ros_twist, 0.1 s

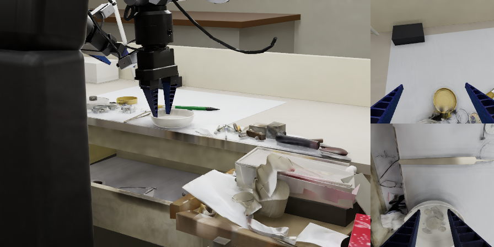R 305 -35 26, 0 1 -100, 100 0 0, 45. L 440 212 109, 81 -13 -57, -14 -99 2, 103. Camera -790 -913 335, 78 58 -23, 59 -81 -1

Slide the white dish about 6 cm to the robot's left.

right_twist: {linear: {x: 0.001, y: 0.040, z: -0.001}, angular: {x: 0.00, y: 0.00, z: 0.00}}
right_gripper: {position: 0.046}
left_twist: {linear: {x: 0.000, y: 0.000, z: 0.000}, angular: {x: 0.00, y: 0.00, z: 0.00}}
left_gripper: {position: 0.103}
